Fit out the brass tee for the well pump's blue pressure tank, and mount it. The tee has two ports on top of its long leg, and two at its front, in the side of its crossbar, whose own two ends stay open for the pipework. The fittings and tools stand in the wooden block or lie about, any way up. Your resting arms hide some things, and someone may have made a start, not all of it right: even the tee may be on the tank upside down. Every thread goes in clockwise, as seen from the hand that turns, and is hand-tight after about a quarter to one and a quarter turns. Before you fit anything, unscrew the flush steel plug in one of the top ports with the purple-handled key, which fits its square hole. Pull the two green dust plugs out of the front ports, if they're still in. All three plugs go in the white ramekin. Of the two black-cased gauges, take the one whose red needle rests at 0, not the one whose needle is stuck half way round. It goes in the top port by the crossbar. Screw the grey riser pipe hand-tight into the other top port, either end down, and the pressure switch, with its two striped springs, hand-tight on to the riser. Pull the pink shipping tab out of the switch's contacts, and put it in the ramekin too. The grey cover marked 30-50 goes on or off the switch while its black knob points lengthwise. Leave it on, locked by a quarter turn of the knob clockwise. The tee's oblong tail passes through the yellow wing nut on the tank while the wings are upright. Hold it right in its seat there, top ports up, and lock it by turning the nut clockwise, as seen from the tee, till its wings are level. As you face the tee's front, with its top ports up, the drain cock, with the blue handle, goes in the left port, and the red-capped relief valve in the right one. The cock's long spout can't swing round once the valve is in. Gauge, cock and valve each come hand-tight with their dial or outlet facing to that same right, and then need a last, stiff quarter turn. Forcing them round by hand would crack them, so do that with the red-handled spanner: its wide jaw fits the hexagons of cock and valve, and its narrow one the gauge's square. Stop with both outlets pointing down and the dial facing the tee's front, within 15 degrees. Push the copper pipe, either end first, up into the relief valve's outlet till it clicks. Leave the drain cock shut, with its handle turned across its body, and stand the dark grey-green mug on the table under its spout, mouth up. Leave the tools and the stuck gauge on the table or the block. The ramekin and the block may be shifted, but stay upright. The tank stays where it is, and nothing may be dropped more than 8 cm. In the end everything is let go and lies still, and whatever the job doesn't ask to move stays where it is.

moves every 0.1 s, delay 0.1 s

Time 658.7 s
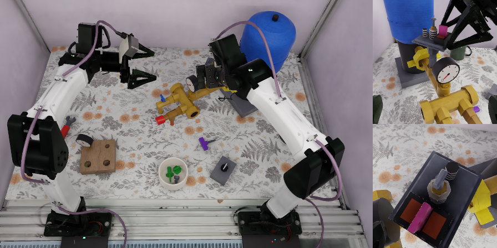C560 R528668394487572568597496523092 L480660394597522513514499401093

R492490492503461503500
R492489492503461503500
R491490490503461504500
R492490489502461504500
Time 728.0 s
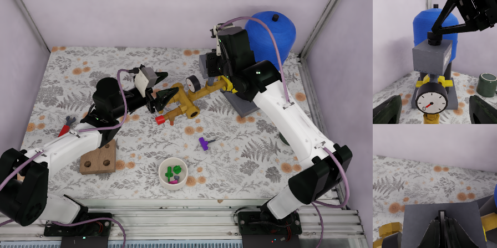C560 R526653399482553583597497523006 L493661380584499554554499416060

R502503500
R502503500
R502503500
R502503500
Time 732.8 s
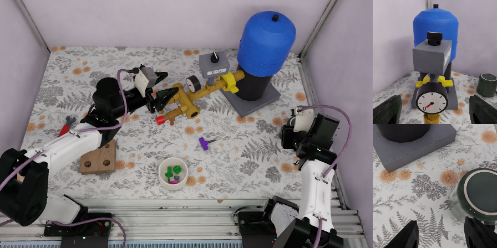C560 R593702364502567574600496501038 L493661380584499554554499416060

R519530488499496503500
R510523492499495503500
R509521492500495503500
R508519494500495503500
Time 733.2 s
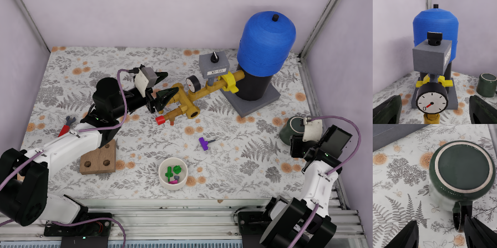C560 R602710359504569572600495498038 L493661380584499554554499416060

R509521492500496504500
R508522491499497505500
R500515495501496504500
R498511497502495504500
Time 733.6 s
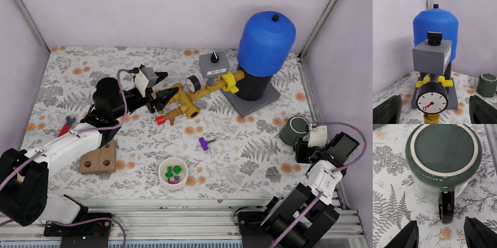C560 R608716357505571570600495497039 L493661380584499554554499416060

R496510497502495504500
R497510497501496505500
R496511497501497506500
R494510497501497506500
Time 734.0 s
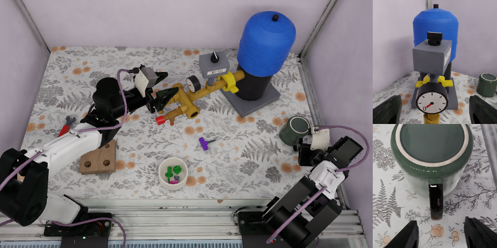C560 R611718355506571570600494497039 L493661380584499554554499416060

R494510497501497506500
R494510497501497506500
R493509498501497506500
R491507498501497506500
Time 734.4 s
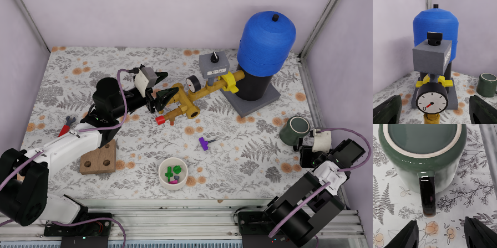C560 R613720354506572570600495497039 L493661380584499554554499416060

R489505500502496506500
R488504500502496506500
R488504500502497506500
R488504500501497506500
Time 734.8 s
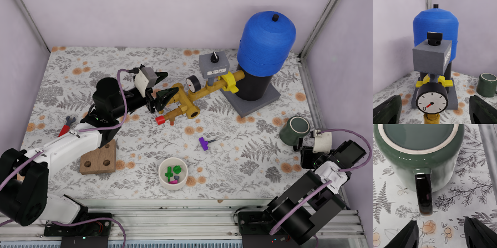C560 R613721354506571570600495497039 L493661380584499554554499416060

R489504500501497506500
R493502500501498504500
R495501500500499503500
R497501499
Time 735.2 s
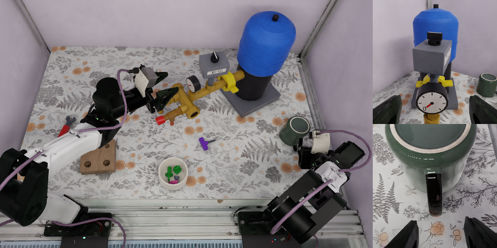C560 R611722354502570571600498499039 L493661380584499554554499416060

R498501499
R499501499
hold
hold
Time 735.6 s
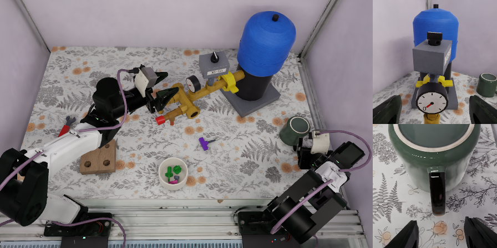C560 R611722354500571571600500500039 L493661380584499554554499416060

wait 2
R503501502501499498500
R505502504502497496500
R504505506502497495500
R502508509503496496500
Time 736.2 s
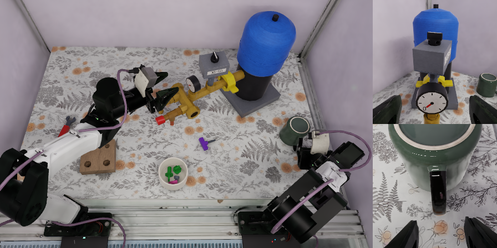C560 R611722354500571571600500500039 L493661380584499554554499416060

R502508512503497496500
R503508514503498496500
R502507517503498496500
R502507516502499497500
